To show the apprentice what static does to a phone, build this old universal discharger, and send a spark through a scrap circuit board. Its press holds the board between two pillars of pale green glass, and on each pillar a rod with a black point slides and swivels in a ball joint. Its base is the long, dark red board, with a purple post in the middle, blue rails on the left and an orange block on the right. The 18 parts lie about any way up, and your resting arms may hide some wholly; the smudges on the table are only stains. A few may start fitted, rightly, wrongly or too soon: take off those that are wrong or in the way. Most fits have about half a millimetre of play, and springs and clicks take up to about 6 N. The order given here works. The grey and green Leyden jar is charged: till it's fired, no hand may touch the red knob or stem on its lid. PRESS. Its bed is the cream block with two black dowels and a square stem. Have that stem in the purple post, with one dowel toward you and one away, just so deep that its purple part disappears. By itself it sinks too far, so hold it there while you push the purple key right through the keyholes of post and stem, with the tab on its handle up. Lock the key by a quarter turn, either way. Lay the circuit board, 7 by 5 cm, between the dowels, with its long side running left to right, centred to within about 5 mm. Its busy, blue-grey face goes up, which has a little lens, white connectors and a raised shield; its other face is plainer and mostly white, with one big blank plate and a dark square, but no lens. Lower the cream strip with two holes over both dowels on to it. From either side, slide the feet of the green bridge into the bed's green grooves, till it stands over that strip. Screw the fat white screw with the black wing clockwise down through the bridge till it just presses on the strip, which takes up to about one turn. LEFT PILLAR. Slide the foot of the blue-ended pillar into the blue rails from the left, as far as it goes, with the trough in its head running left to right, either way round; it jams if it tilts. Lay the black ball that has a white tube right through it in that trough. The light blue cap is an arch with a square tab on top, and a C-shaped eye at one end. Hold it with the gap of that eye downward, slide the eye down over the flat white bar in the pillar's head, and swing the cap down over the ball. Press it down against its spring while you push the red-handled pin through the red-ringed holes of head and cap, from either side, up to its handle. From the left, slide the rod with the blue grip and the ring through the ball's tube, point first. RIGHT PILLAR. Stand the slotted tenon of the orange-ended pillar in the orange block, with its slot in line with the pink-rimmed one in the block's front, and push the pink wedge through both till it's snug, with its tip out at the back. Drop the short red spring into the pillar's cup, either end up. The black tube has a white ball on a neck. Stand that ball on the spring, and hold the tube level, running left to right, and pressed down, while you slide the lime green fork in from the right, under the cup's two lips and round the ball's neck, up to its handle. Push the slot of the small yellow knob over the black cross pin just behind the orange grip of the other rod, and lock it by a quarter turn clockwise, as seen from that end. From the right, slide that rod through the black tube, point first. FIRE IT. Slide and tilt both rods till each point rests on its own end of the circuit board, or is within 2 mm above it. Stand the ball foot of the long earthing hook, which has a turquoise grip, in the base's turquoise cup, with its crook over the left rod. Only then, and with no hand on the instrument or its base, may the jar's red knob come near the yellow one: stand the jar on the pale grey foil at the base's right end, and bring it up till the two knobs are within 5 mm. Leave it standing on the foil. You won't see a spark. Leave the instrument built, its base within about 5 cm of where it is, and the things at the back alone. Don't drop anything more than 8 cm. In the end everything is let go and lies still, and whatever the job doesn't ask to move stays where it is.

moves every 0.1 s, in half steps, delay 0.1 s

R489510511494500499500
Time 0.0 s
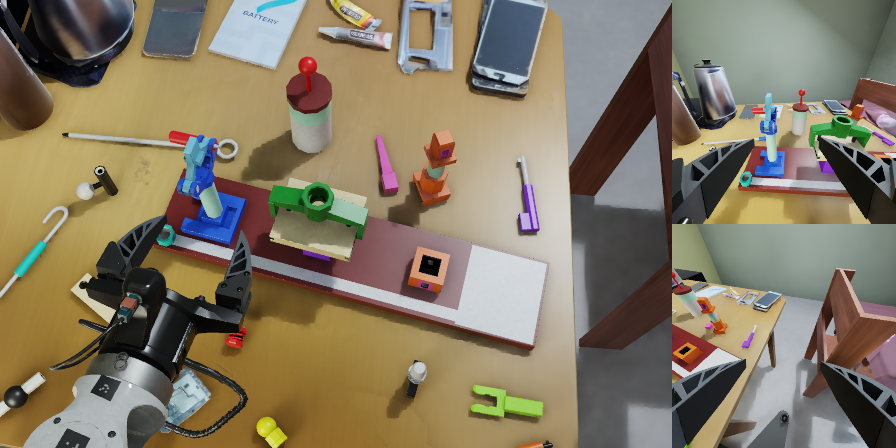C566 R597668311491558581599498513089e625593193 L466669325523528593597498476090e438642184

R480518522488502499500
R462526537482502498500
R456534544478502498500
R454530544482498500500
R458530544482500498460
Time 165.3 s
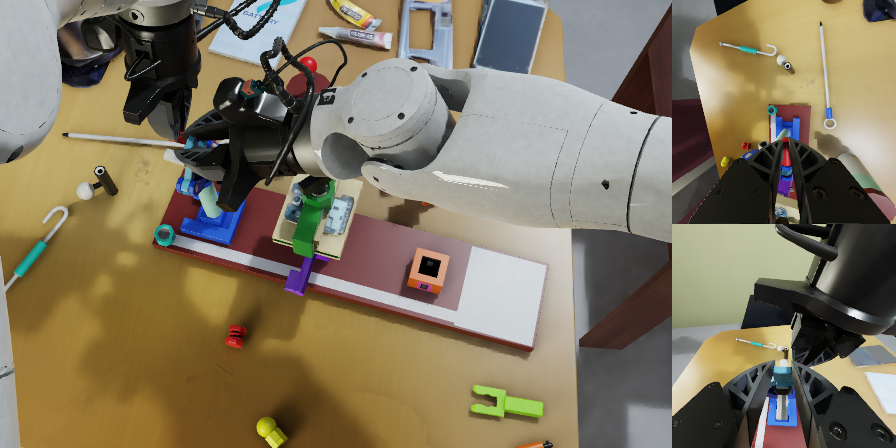C566 R461663344416549523527501596020e576598291 L456672352492597476527525593012e450569300

L508500497
L508500497
L506500499
L506500499
L506500497
R500502498500500498514 L506500499
R500502498500500498511 L506500499
R500500498500500500508 L504500498
R500496500
hold
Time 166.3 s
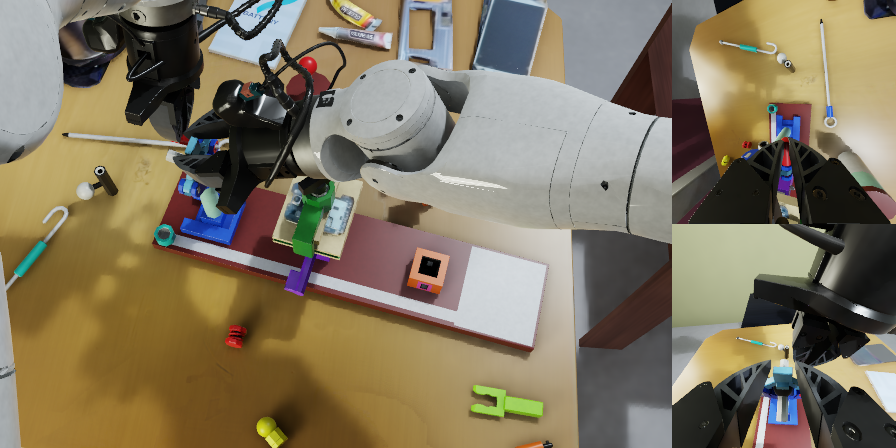C566 R461664344416550523527501596030e576598291 L457672351492597476527525593012e450569300

hold
R510492499 L502502500498500500514
R520486496 L502502500498500500510
R539476494 L502490504500500500507
R551470491 L494478503
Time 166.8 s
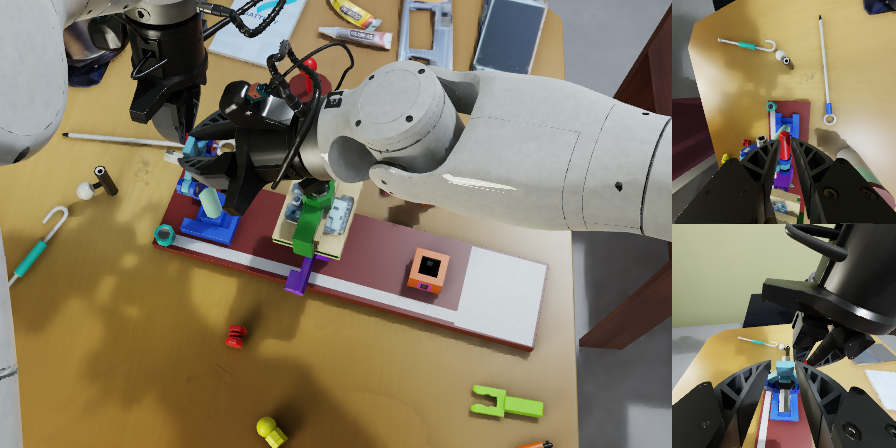C566 R463662342416550523527501596030e579597290 L458671352493597475527526593022e451569300

R563468490 L501468508
R568470486 L509464511500498500500
R563476488 L511468511502496498500
R565484490 L531484509504490496517
R569488489 L552496503507486495517
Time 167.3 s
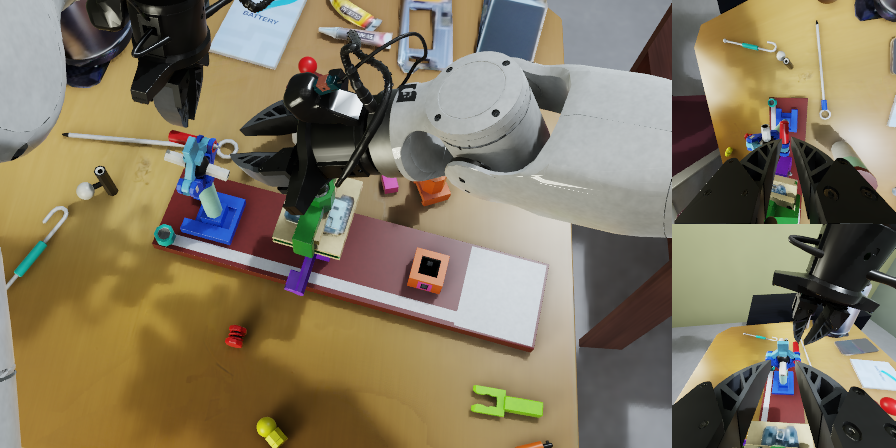C566 R478656339416549523527501596030e593592284 L461665353495597476525525594025e451567299

R573488491 L560502500505488494510
R573492491 L562502500505486494500
R573496493 L566508500507484493500
R573498493 L569510497507484493500
R573498495 L568508499507484493500e520490496
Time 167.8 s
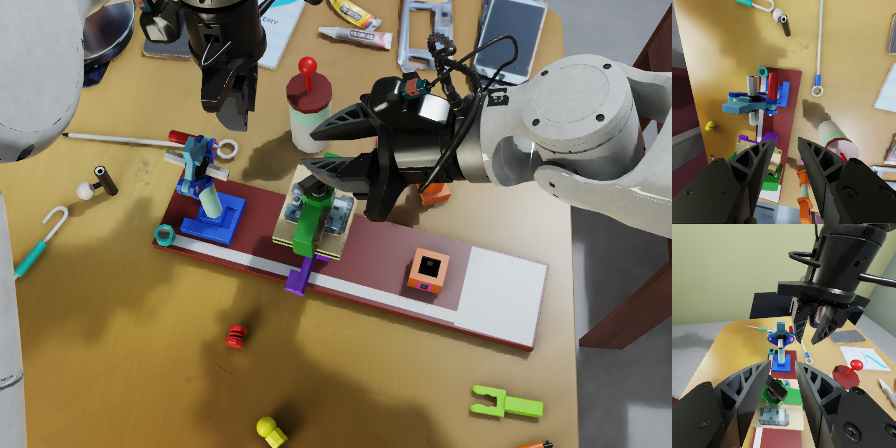C566 R496654337416550523527501596030e605589275 L478666354504598482513518598038e454565299

R575500495 L570506499507484493500
R575502495 L564508498507484495500
R575506495 L566508498507484495500
R575506495 L568508499507484495500
R575508497 L570508499507486493500
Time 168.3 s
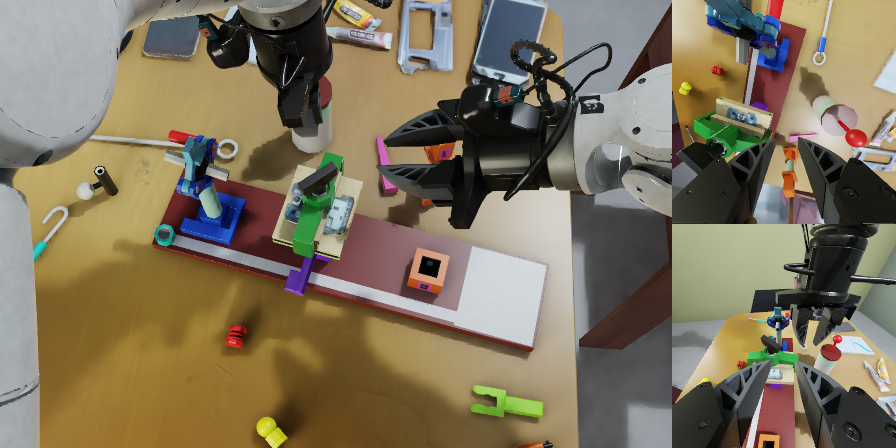C566 R514654335416550523526501596030e614589266 L496668354513599490499510599038e459563298

R574508499 L570510499507486493500
R574510499 L569512497505484492500
R574510499 L569512495505484492500
R572512499 L565512494505486492500
R562512500 L557512493505488494500
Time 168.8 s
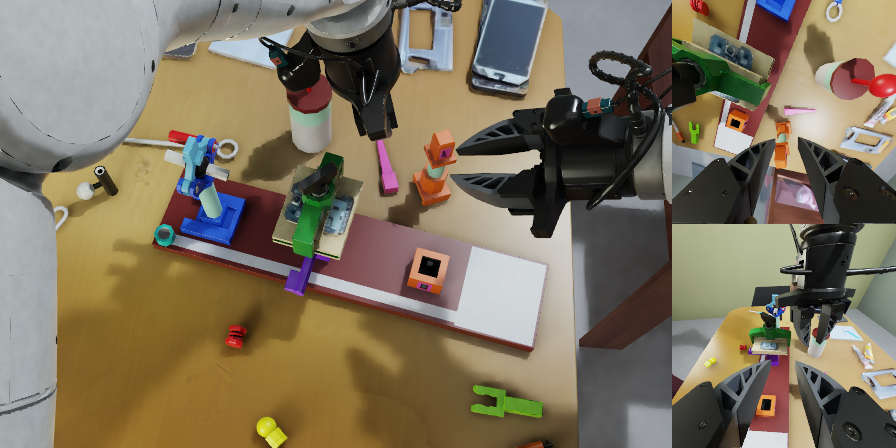C566 R531656334416549523526501596030e620589257 L514670354521598499485504599038e462564298

R552510501 L547512496502490496500
R542508500 L537510496500492496500e503516506
R534508499 L528508499502492496500e499514506
R520506498 L514506499
R516504498 L510506499
